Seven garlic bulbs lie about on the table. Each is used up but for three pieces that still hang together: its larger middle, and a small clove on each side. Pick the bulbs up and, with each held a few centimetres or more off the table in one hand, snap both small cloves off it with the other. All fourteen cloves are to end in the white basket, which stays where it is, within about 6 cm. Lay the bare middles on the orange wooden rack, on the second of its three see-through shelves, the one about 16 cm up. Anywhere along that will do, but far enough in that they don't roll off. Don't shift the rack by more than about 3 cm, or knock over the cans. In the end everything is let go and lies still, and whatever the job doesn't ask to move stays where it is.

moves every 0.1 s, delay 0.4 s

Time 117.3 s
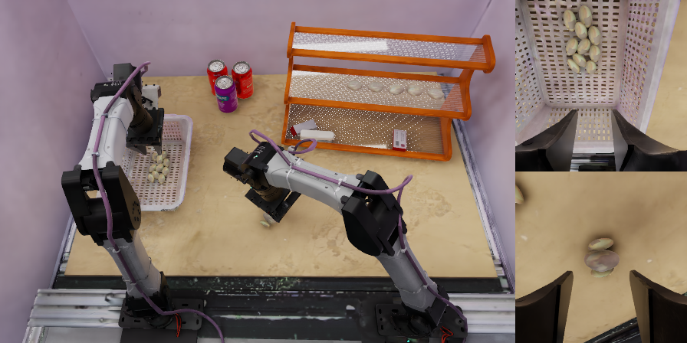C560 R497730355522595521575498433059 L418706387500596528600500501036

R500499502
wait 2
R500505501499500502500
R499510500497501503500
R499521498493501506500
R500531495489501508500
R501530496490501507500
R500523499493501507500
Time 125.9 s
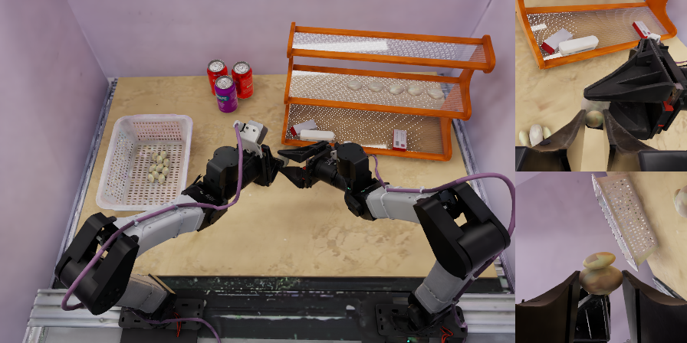C560 R502703378426528562497590456042 L500698374564525573577470443018

R526521528504513489490 L428506487487488515490
R511515512512503486490 L422529501478485525490
R499510500525493478490 L417545515468483531490
R496507497534488472490 L414546519464482532490
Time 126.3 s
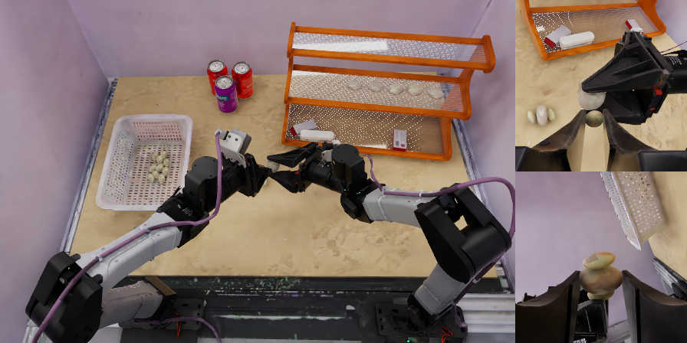C560 R498699374421524556497591458042 L491690365564522573576470443018

R495503496541486467490 L413546515460484529490
R494499497545484466490 L413544511458486526490
R493495497547484465490 L412537510458488522490
R493491497548484465490 L412534509457489519490
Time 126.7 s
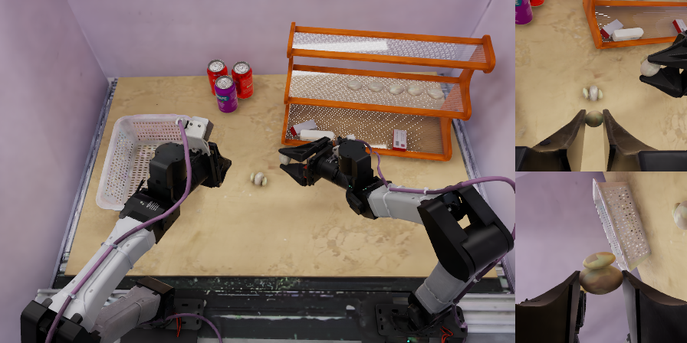C560 R504703380429528565507594467042 L466688370542541581590478464018

R492489496549484464490 L418538504458491514490
R491486495550484464490 L422541500459492510490
R491485495551484464490 L440558491467496507490
R492486496551485465490 L455571486476499504490
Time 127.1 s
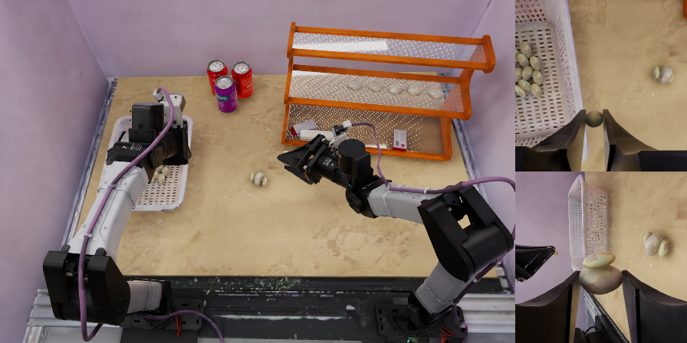C560 R505706380430527566540592504042 L439697381515575565599490489018

R492486497551486465490 L473577481485502502490
R492486497551486465490 L481578484491503501490
R493486496551487465490 L487564492496503501490
R494486496551487466490 L491549498498502501490
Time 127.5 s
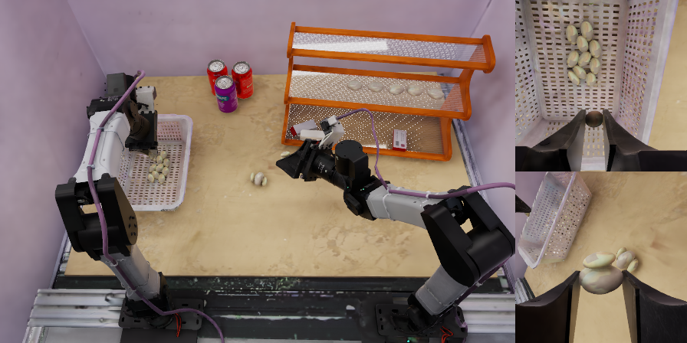C560 R504706379429524566564563545042 L416709388501592538600498503018

R495487495551488466490 L495530500500502501519
R495488495550489466490 L497518498500502501519
R495488495544491471490 L500508493498502500517
R494488495538492476490 L502501489496501500500
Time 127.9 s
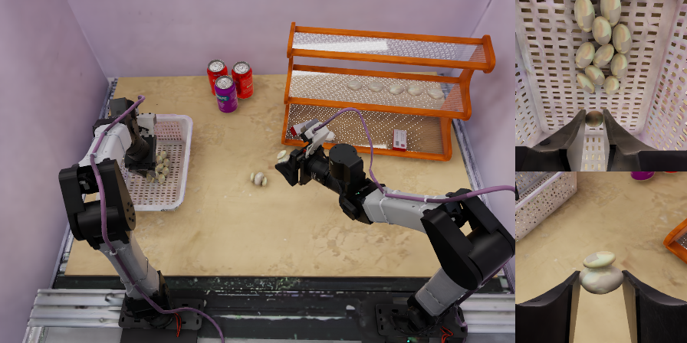C560 R503705379428521567570514570042 L410730384500596528600499502018

R495489496527494485490 L507476487495501500500
R495491495518495492490 L512451486495501500500
R494494494510496497490 L519427487497502499500
R493497493506496499490 L527412487499503498500
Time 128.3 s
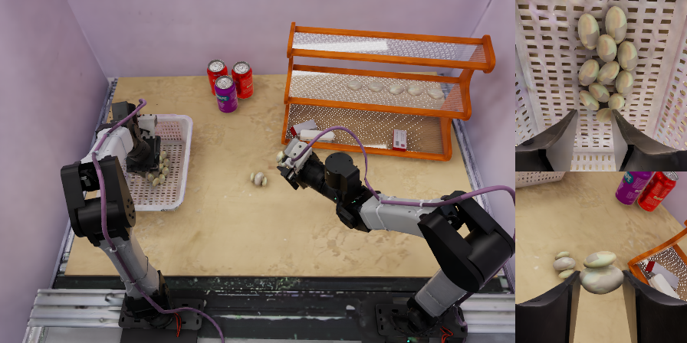C560 R503704379428517567558463572042 L409732386499595532600500502035

R492499492504496500490 L549426479500509494500
R492499492503496501490 L566447472499515490500
R492500492502496501490 L584472467499523486500
R494500495501497501490 L595482470500527482500
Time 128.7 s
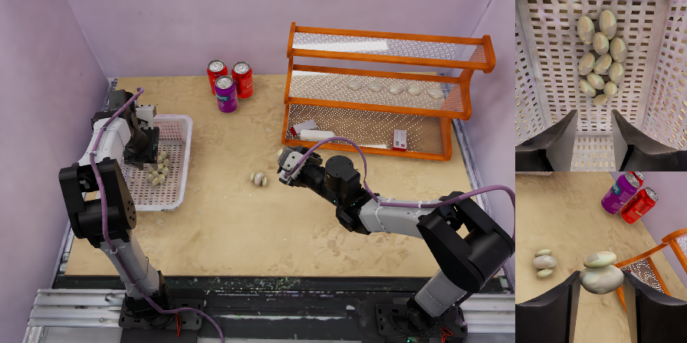C560 R503702380428514568552446566042 L412720388500594533600500500035

R497501497 L598485473502530480500
R498503499 L598487474502531479500
R498504499 L597487477503532478500
R499504499 L597486480504533478500
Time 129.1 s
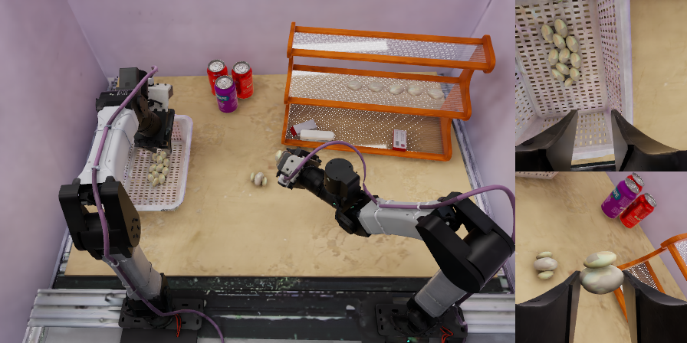C560 R502701378427512567551444565042 L430702386511592539599495484035

R499503499 L597484481504534478500
R499502499 L597482482504535478500
L588488487503531480500
L579495493503526482500
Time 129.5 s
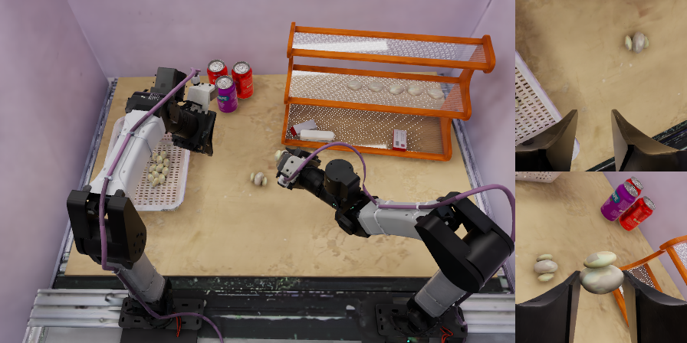C560 R502701378426510567551444565042 L459697382537586535587480455035

L559508497501517488500
L545515501501511492500
L531513503500506494500
L523512502499503495500
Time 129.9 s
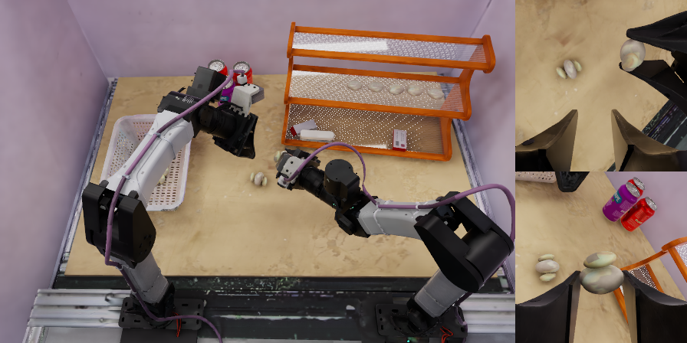C560 R502701378426511566550444566042 L486693377561575523565469431035

L515509499498502496500
L511508496497502497500
L507509493496502498500
L505510492495502499500
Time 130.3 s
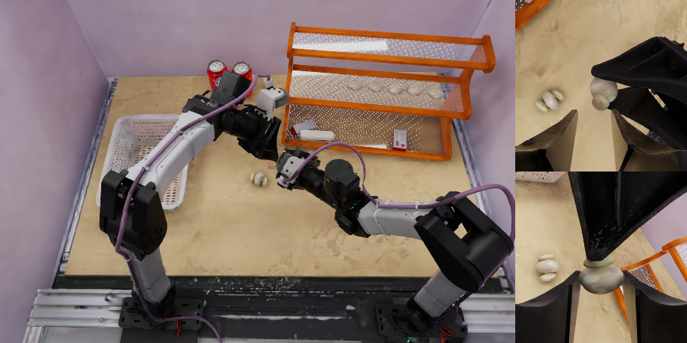C560 R502701378426511566550444566042 L499696379568571519555467423035

L505511491495502499500
L505511491495503499500
L504511491495503499500
L502509493496502500500
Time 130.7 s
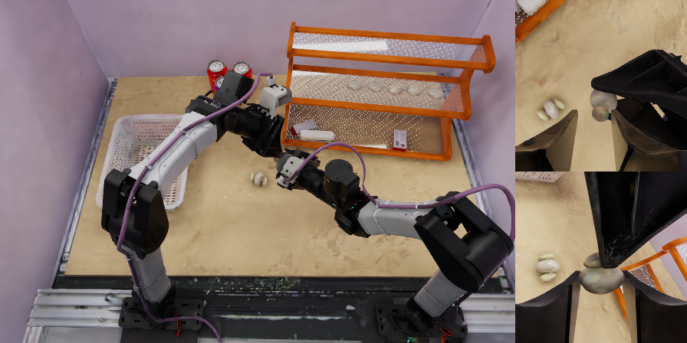C560 R502702378426511566550444566042 L501696380570569521555468423035

L501506495
L500501497
hold
hold
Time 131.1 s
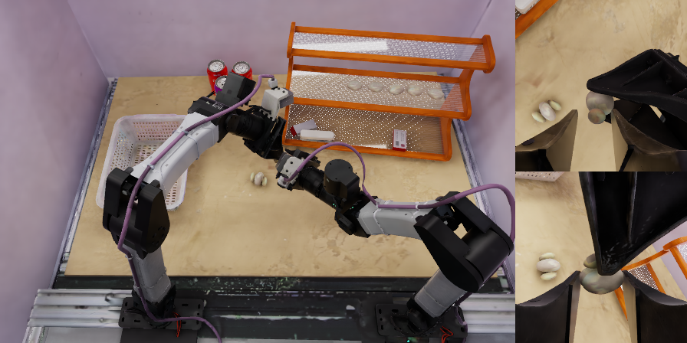C560 R502702378426511566550444566042 L502698379570569518553465423035

hold
hold
L499499500500500500465
L499499500500500500465
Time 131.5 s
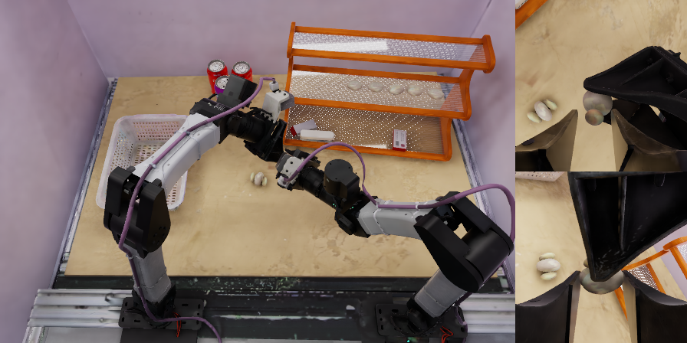C560 R502702378426511566550444566042 L502699378571569516553464423035

L499499500500500500477
L499499500500500500483
L499499500500500500483
L499499500500500500483
L495496499
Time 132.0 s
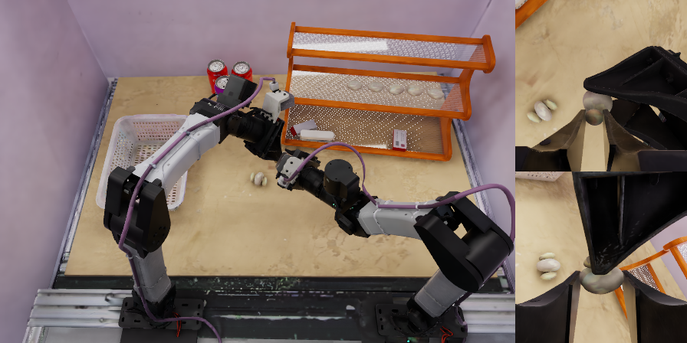C560 R502702378426511566550444566042 L502699378570569516553464423018

L492493499
L483487499
L476480497
L463470497
R503499503 L453460499
R507500506500503499490 L439454503505496504490
R512506509498505498490 L425455505505491507490
R528512522490515499490 L406474509503479516490
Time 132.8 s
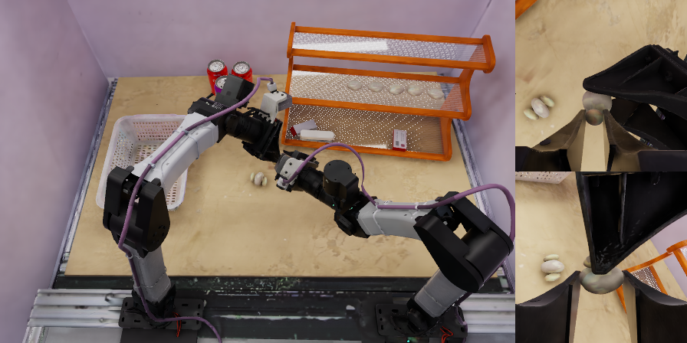C560 R500702376424511564548444568042 L500699376571569512552460424018

R545519537482526501490 L388494513500469524490
R565514559475540508490 L377512517497460531490
R565493566475545518490 L393526509493462531490
R563475572479549527490 L404537504488463530490
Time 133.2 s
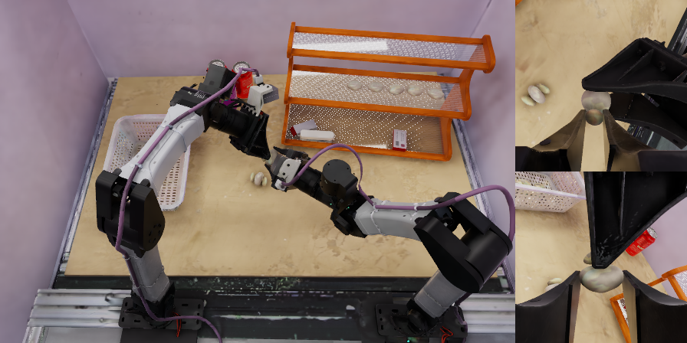C560 R494694374419502558547443568042 L492690375574566508548455425018

R566471575481551532490 L402538505487460530490
R564482572484548531490 L399536507489459529490
R561492569485545529490 L400539508489460529490
R547501566490532521490 L417556506490469524490
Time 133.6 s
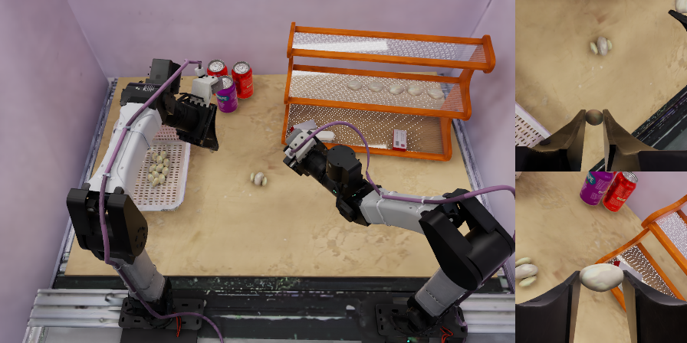C560 R511697390443513581572460557042 L459692381550582529580469449018

R535506563493522514490 L431569507492477519490
R525510560496512507490 L449578506496486513490
R518510559497506504490 L460578510501492510490
R512509549498502502490 L471562514505495508490
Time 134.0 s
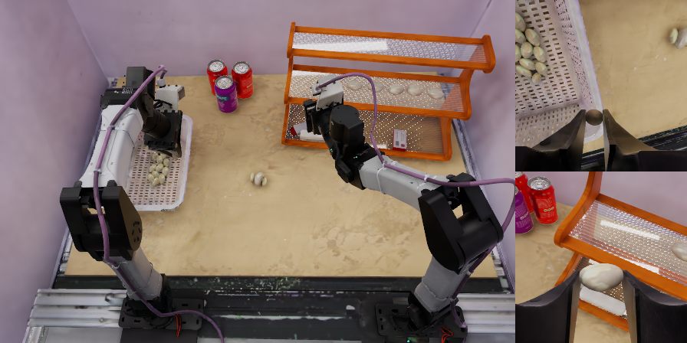C560 R527689414480513597597490521042 L433702382518593531598486484018

R509507540 L478547517507497507490
R504505524 L482526519507499507519
R500503515 L484514516506499506519
R499499507501498501514 L486504511504499506518
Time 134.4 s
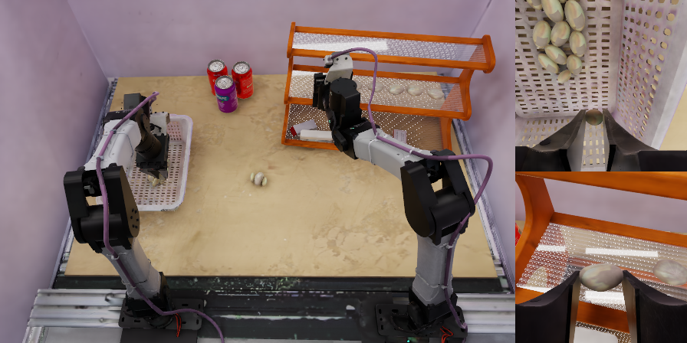C560 R535693434494517598600499506042 L421726379506597522600494499018

R499494505502499501511 L487499506502499506500
R500492504502499501510 L493477502501499505500
R500492504 L497456500500499505500
R499489494 L502430501500499505500
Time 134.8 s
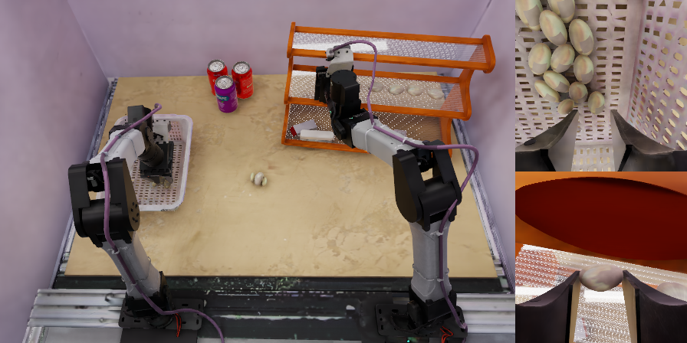C560 R537698442495519598600499505042 L420734382505596527600495500035

R497487484 L506408503503499506500
R494483461 L507415500503499505500
R491479438 L505434491500498505500
R483480422499496498508 L499465486496497504500
